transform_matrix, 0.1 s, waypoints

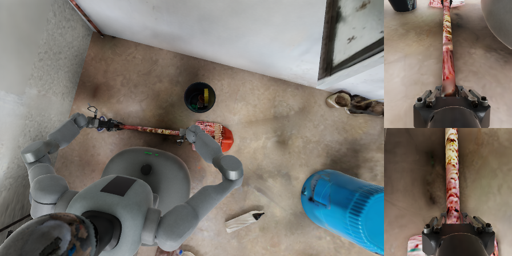R 362 -157 18, -1 18 -98, 99 13 1, 31. L 300 289 16, 11 -69 -71, -99 -14 -2, 31. Camera 314 -207 1484, 7 2 -100, 25 -97 0
right matrix: -0.133 0.991 -0.013 0.362 0.975 0.133 0.180 -0.157 0.180 0.012 -0.984 0.018; gripper: 0.031
left matrix: 0.084 -0.990 0.111 0.300 -0.709 -0.138 -0.692 0.289 0.700 -0.020 -0.714 0.016; gripper: 0.031

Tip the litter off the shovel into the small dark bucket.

right matrix: -0.142 0.990 -0.011 0.362 0.974 0.141 0.177 -0.157 0.176 0.015 -0.984 0.017; gripper: 0.000
left matrix: 0.085 -0.990 0.110 0.299 -0.711 -0.138 -0.690 0.289 0.698 -0.019 -0.715 0.016; gripper: 0.000
